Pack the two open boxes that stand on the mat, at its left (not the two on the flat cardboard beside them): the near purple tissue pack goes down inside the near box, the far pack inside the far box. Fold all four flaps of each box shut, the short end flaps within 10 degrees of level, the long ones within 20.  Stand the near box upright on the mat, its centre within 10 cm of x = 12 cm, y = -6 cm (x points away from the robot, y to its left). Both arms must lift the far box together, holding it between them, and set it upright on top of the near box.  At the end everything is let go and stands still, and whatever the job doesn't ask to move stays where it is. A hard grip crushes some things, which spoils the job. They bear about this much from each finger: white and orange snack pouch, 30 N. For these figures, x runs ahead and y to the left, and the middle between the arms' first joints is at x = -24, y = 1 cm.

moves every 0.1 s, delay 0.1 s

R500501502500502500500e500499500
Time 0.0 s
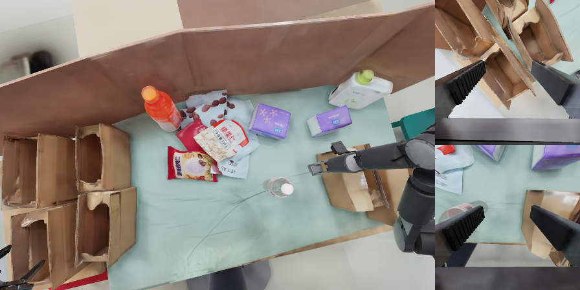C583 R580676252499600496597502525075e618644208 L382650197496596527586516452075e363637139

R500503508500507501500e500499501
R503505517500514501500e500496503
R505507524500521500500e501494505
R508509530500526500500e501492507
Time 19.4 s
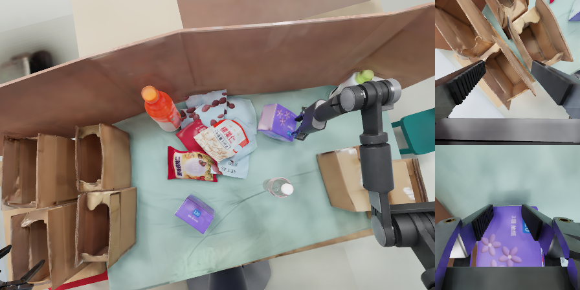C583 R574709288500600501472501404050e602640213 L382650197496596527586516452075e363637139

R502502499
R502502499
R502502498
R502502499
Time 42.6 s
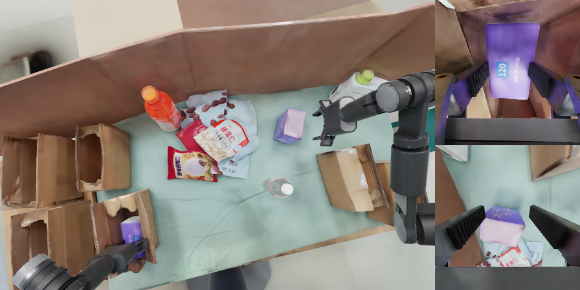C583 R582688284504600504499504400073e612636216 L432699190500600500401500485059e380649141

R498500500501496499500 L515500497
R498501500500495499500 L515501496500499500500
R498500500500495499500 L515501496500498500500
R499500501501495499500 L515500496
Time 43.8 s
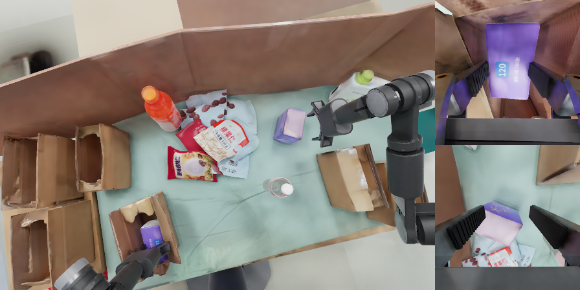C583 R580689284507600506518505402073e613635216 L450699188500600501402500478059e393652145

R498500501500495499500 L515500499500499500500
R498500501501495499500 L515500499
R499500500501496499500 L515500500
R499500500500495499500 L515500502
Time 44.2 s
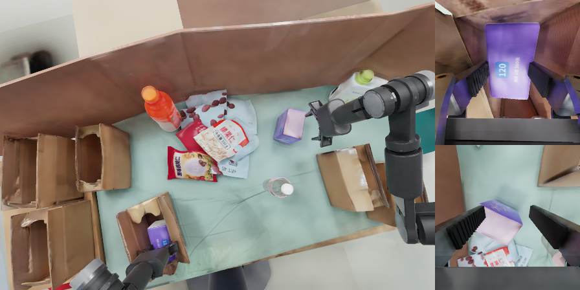C583 R579688285507599507524505403073e613635216 L456699187500600501403500477059e398652146

R499500500500495499500 L515500502
R499500500501496499500 L515500502
R499500500501495499500 L514500502
R499501500500495499500 L515499502
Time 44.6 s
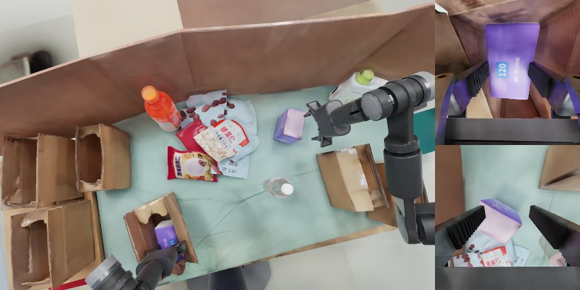C583 R578688285508599509532506405073e613635216 L461699188500600500403500477059e403652148

R498501500500496499500 L515499502
R498500500500496499500 L514500502
R499500500501495499500 L513500503
R499500501501495499500 L514500503
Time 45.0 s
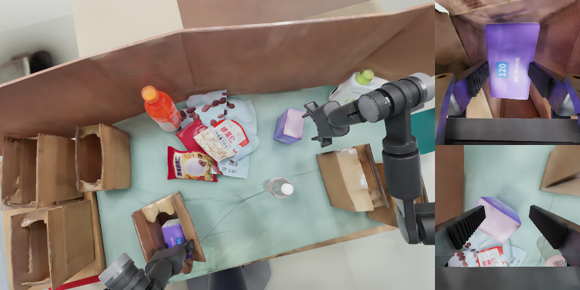C583 R577689285508599510538506407073e613635216 L467699189500600500403500477059e408651150

R499500500500496499500 L515500503
R499500500500496499500 L515500503
R498500500501495499500 L514499503
R498500500501495499500 L514499503
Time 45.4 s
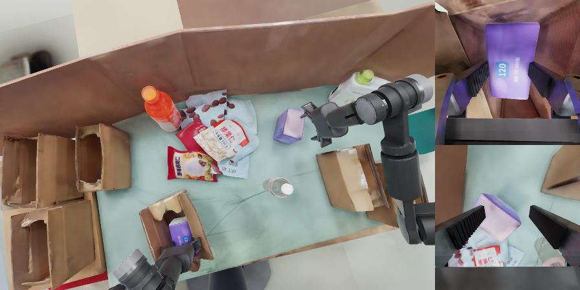C583 R576689285509599511543506410073e614635216 L473699190500600500403500477059e412650152

R499501500500495499500 L515500504
R499500501500496499500 L514500504
R499500500500496499500 L514499503
R499500500501495499500 L515499503
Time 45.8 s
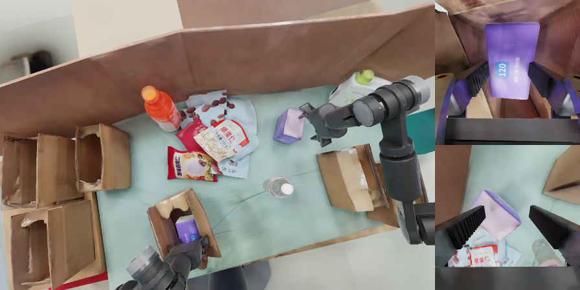C583 R576689285509599512549506413073e614635216 L479699192500600500403500477059e417649153

R499501500501495499500 L515500503
R499501500500496499500 L514500503
R499500500500496499500 L514500503
R498500501500495499500 L515499503
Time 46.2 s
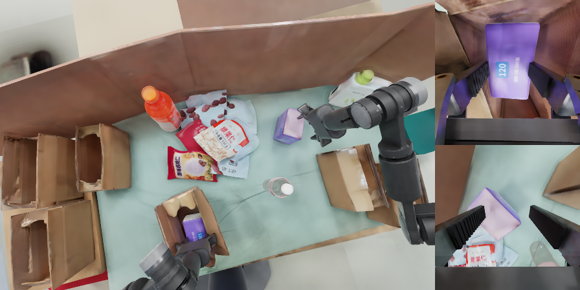C583 R575689285509599513555506417073e614635216 L484699193500600500403500477059e422647155

R498500501501495499500 L515499503e507492508
R499500500501496499500 L514500503e506492508
R499500500500494499500 L512500504
R498500500500492498500 L513500504
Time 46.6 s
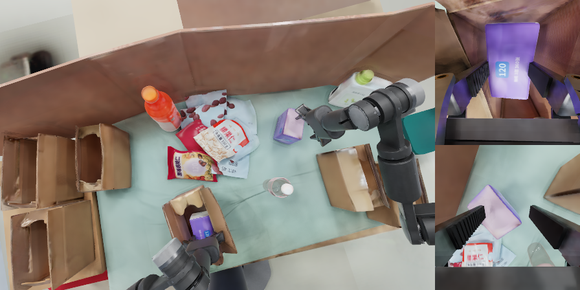C583 R574689285509599514561505421073e615634216 L490699194500600500403500477059e426645157

R497501500501492498500 L514499504
R497500501501492499500 L514499503
R498500500501494499500 L511500502
R499501500501494498500 L500502502
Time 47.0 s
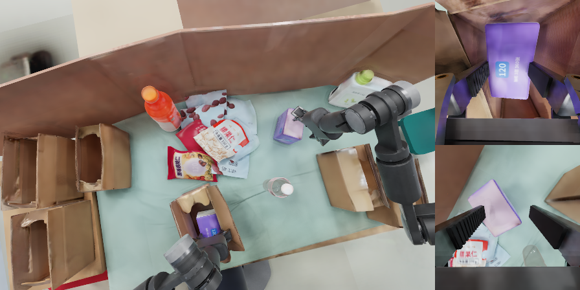C583 R572689285509598516569505428073e615634216 L495699196500600500403500477059e429643158

R498501500500492498500 L491503503
R498500500500495499500 L492502502
R498500501501495499500 L496501501500499500514
R497501501501492499500 L499501500500499500509
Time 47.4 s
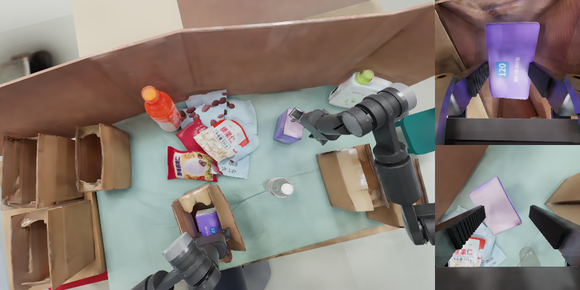C583 R571689285510598518576504435073e616634216 L493700197500600500403500477061e429643159

R498500500501493499500 L500494500500500500505
R499500500501495499500 L500488500
R499500500500496499500 L501486500
R499501500500496499500 L501486500e498491509
